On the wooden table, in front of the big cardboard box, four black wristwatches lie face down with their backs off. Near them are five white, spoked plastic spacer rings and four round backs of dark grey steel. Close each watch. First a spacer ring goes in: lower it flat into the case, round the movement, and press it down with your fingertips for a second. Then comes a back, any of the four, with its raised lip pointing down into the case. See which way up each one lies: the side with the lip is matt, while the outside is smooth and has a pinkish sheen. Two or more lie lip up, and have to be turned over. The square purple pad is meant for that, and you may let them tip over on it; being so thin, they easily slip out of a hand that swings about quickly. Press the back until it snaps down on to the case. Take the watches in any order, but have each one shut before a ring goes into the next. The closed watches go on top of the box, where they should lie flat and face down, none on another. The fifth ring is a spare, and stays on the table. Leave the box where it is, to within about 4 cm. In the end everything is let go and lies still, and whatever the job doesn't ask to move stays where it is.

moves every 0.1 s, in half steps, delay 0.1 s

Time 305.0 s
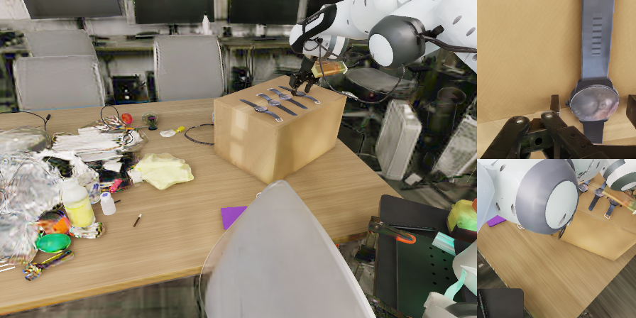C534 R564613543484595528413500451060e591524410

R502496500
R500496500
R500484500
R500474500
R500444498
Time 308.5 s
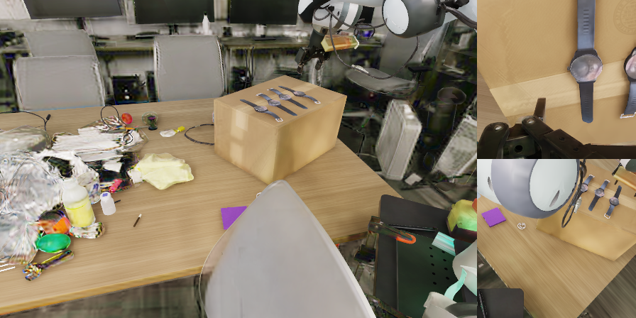C534 R568590539484595528413500451081e592509404

hold
hold
hold
hold
hold
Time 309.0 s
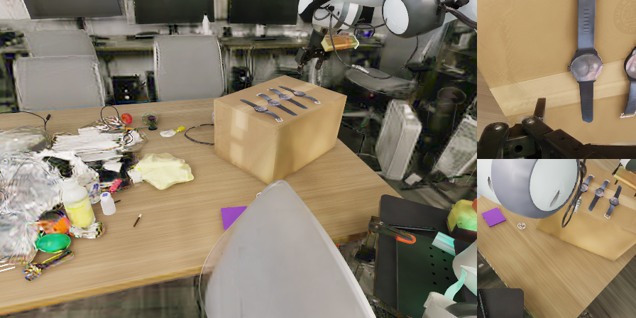C534 R568590539484595528413500451081e592509404

done
